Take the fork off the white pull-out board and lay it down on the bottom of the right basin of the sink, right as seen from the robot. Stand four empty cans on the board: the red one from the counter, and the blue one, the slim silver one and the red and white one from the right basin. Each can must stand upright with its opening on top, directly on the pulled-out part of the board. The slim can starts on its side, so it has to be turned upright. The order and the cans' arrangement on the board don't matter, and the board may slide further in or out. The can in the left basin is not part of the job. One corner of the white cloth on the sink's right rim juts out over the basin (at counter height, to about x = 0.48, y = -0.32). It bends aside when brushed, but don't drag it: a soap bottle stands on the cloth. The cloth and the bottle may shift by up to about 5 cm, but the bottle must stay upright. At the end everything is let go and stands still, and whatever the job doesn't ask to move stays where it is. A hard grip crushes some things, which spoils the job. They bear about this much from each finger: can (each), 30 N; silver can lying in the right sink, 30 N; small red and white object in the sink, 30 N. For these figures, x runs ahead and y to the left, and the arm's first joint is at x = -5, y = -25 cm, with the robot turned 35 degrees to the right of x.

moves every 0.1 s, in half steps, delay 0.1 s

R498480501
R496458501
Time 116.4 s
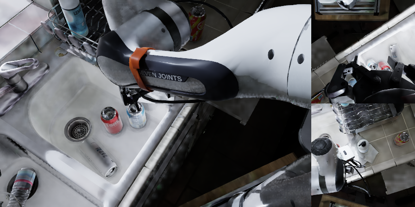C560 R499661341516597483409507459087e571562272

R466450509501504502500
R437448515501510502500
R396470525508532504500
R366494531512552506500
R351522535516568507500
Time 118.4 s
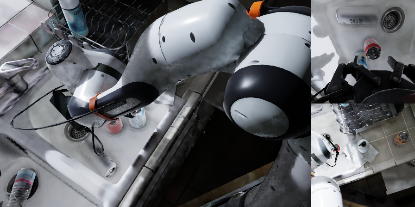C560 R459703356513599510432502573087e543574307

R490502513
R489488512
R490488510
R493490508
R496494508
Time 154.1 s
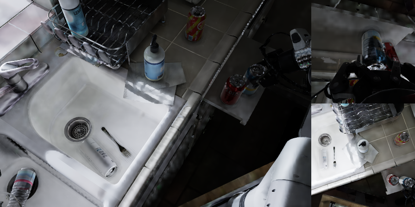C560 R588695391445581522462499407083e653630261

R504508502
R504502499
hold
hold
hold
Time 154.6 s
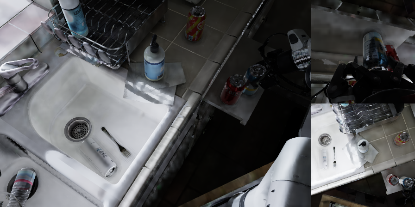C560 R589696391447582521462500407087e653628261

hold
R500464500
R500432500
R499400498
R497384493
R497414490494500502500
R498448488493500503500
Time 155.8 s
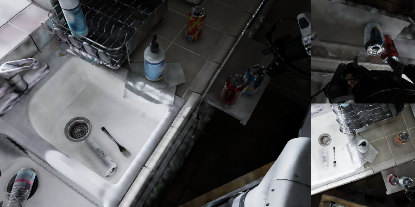C560 R589680391447582523462501407087e652625260

R499492496
R499494498
R497496500
hold
hold
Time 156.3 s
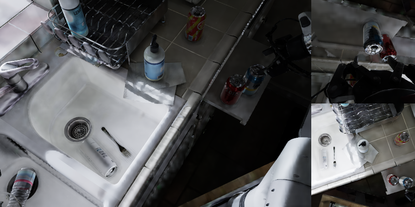C560 R589680391447582521462499408087e652624260

hold
R501496502500502500500e500498500
R513486507496510498500e494480499
R530468515493518495500e486450501
R549448525490530490500e473414504
R562432532485538484500e455372508
R568416540481548477500e433332516
R561402551479554471500e406302527
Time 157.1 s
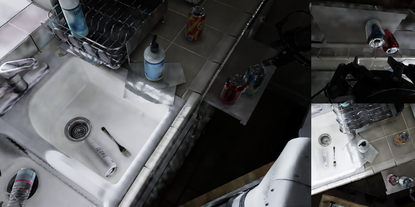C560 R595668395450582526447494416087e648615260

R542390561479560468500e379282541
R514386574480564465500e350274557
R481392588482564465500e322278572
R447408597482564465500e296292588
R414432603484562467500e276314601
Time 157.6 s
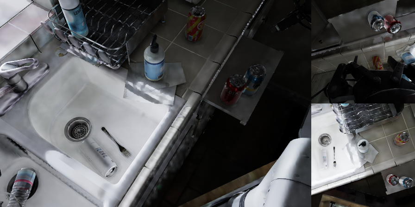C560 R592642406467589532420492440087e630588266

R386462607485558469500e264344612
R366496608487554472500e259376618
R355528604487550474500e261410621
R353558598488546479500e274442621
R360580588488542482500e294470615
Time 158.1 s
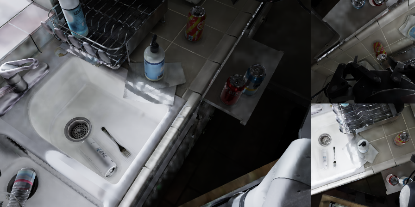C560 R561636419485594530406495467087e598567282

R375590578490536485500e320492605
R396590566493532488500e348506592
R424580556494526492500e383514574
R457562545495518494500e420514557
R489538537499512496500e452512539
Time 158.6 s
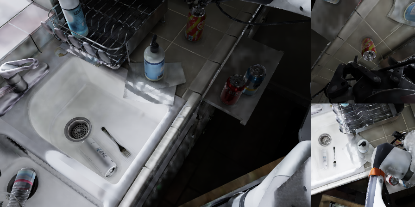C560 R537649426494597525401498484087e573564295

R510520531502508496500
R516510523
R518506519
R517508517
R517510517
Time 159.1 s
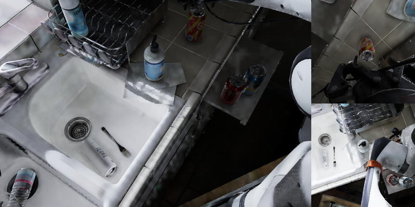C560 R536651428495597525401499486087e569565298

R515512516
R510510512
R505508509
R499504506
hold
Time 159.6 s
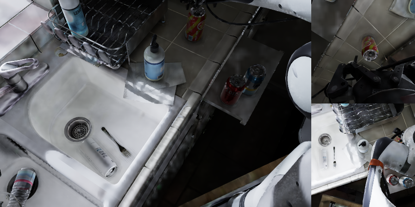C560 R538652430497597526401500488087e569565299

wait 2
R500498497
R499498496
R499500496
R499500496
R499500496
R499500496
R505518496
R507536497
R507556502
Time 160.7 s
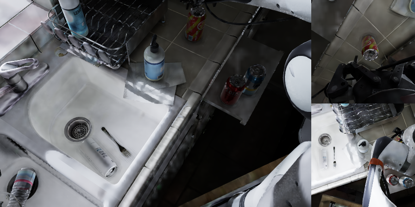C560 R538653430497597526401500488087e568566300

R506572511
R503576516
R501576520
R501562517
R503550516
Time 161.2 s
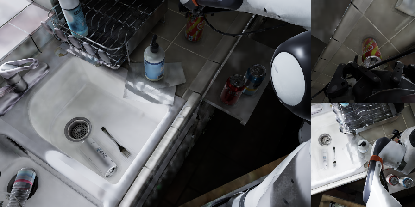C560 R538665432497597525401500488087e565567303

R502530512
R502516506
R501506504501498502479
R501502502501498502479
R501502502501498502481
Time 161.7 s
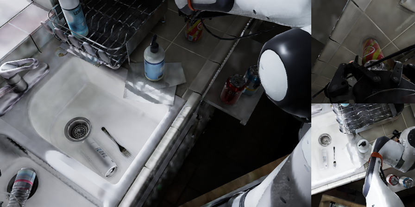C560 R538668433497597525401500488074e562568305

R501502502501498502492
hold
hold
R499488498
R499470498
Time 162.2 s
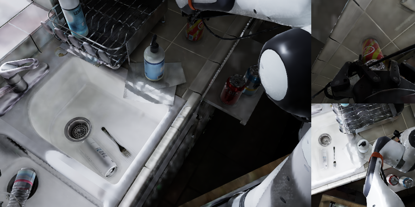C560 R539668433497597526401500487066e563568305

R499442498
R497416497
R499426493
R504446489
R506470488
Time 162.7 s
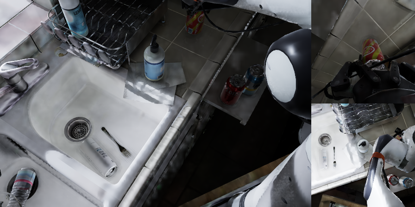C560 R538659434494596527401498487066e564567304

R507486487495500494500
R507492489495500494500
R507492489497500493500
R505490493
R501490494
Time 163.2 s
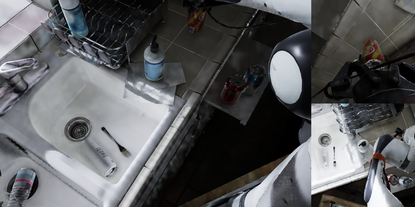C560 R539658433496596526401500486066e565567303

R499492496
R497496497
hold
hold
hold
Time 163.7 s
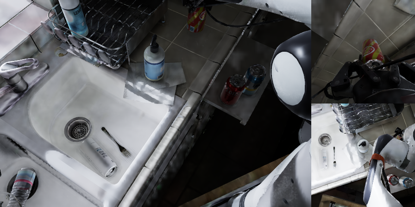C560 R538657433497597526401500487066e566566302

hold
R510488497
R518474493
R555464476
R587456461
R627456441
